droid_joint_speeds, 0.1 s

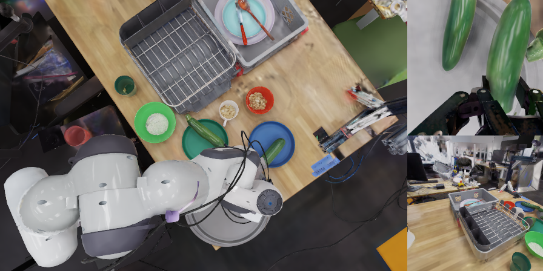R joints 1 37 -21 -117 28 152 51, 546 -221 56, 2 0 -100, 100 -7 2, 36. Camera 438 -36 1140, 3 6 -100, 90 -43 0

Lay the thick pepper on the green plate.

[-0.05, -0.03, 0.05, -0.01, -0.01, 0.00, -0.02, 1.00]
